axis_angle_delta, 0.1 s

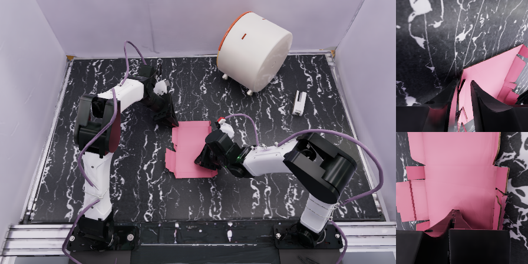R 256 20 18, 54 48 -69, 1 -82 -57, 0. L 407 112 19, 12 -52 -85, 3 -85 52, 20. Camera -183 21 946, 51 0 -86, -1 -100 0

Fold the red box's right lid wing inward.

right position: -0.3 -0.5 -0.6; rotation: -0.93 0.36 -0.05 2.1
left position: 0.5 0.1 0.2; rotation: 1.00 -0.06 0.01 6.8; gripper: 1.9
